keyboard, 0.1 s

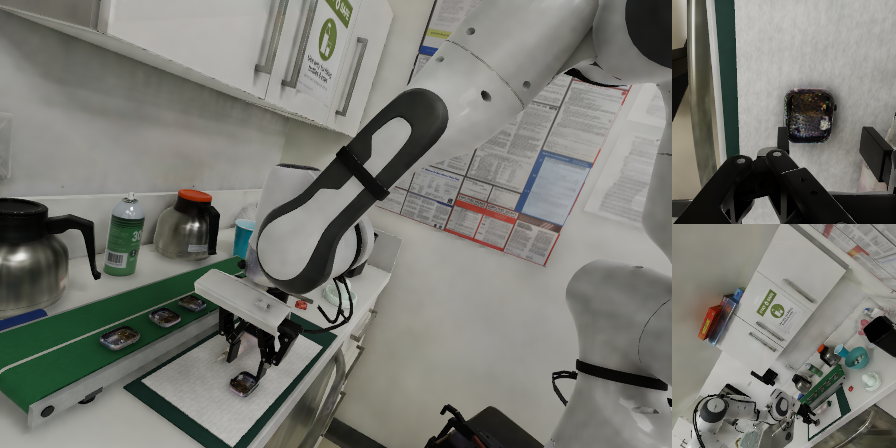R -39 393 484, 1 100 1, -93 0 36, 56. Camera 432, 7 23 97, 96 -29 0

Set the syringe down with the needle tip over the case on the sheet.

> a5 w18 x1
